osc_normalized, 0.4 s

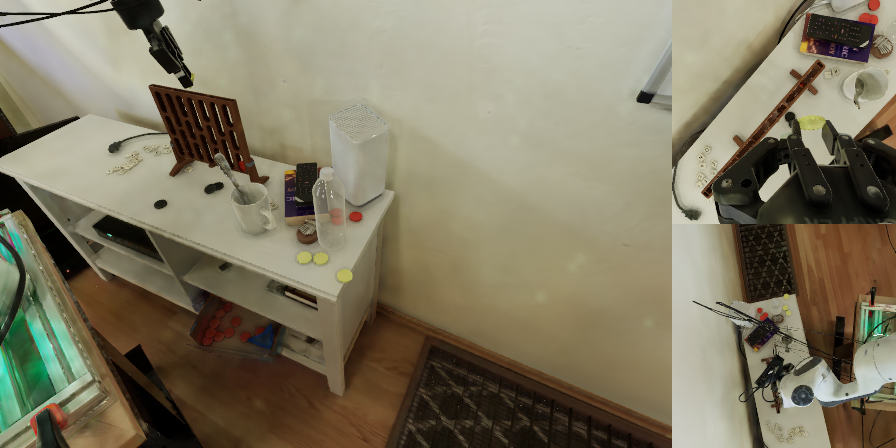R 478 166 300, 25 -12 -96, -51 -86 -2, 31. Camera 182 -577 570, 50 52 -70, 69 -72 -4

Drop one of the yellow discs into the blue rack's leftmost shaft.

[-0.016, 0.298, 0.036, -0.064, -0.137, 0.336, 1.00]
